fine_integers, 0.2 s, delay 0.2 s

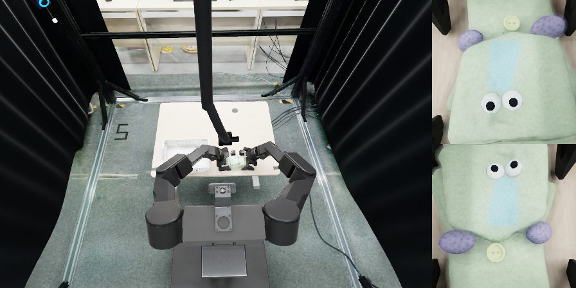R 466 -158 13, 1 60 -80, 100 -2 0, 98. L 465 -71 14, 2 -60 -80, -100 -1 -1, 97. Camera -166 32 1279, 52 -2 -85, -3 -100 0
46562,-15763,1331,-18664,-18322,-6270,9847,46507,-7116,1392,18664,-18513,6318,9651

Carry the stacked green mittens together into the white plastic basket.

46562,-15763,1331,-18664,-18322,-6270,9675,46474,-7161,1381,18678,-18465,6320,9400
